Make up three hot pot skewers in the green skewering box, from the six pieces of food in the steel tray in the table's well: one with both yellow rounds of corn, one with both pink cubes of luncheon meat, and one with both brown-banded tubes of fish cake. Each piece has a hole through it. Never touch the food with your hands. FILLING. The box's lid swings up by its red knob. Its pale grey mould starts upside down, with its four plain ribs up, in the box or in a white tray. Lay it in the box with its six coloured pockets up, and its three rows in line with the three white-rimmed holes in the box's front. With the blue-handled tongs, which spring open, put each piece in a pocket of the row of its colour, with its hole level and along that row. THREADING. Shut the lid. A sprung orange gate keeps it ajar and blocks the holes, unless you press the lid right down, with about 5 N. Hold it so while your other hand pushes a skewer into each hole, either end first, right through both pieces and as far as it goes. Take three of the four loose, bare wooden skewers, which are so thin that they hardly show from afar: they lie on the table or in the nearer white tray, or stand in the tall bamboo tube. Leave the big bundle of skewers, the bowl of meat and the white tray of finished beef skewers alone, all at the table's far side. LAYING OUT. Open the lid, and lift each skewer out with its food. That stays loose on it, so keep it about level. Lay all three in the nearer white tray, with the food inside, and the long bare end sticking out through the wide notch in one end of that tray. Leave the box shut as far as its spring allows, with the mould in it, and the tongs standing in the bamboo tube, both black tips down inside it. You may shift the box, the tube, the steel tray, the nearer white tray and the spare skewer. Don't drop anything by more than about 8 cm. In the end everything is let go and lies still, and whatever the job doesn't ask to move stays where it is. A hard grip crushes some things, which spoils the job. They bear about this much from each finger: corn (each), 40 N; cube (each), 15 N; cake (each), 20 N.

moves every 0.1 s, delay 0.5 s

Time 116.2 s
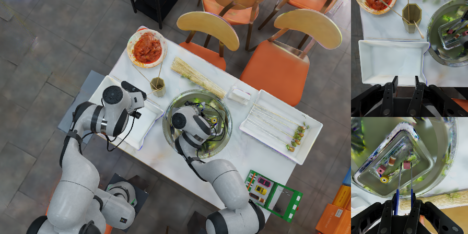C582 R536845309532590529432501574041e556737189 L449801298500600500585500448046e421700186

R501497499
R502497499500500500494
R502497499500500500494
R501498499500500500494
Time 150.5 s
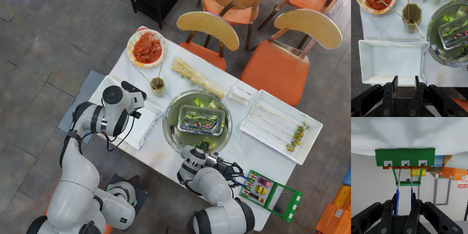C582 R594837212589495455546500589040e546738190 L449801298500600500585500448046e421700186

hold
R500501500500500501505
R500501500500500501506
R500501500500500501505
hold
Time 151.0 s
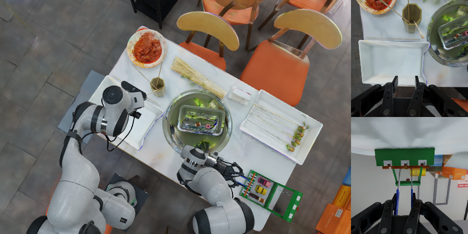C582 R594837212589495455545499589040e546738190 L449801298500600500585500448046e421700186

hold
hold
hold
hold
hold
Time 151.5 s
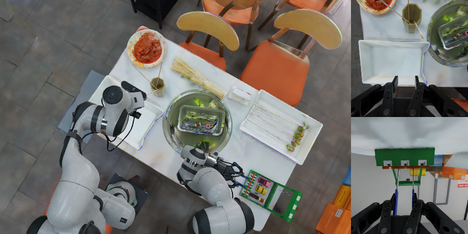C582 R594837212589495455545499589046e546738190 L449801298500600500585500448046e421700186

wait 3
R500489500
R500480500
R499464501500500501494
R499450502499500502494
R494438511499497508495
R489432518500495514500
R484428527501492519500
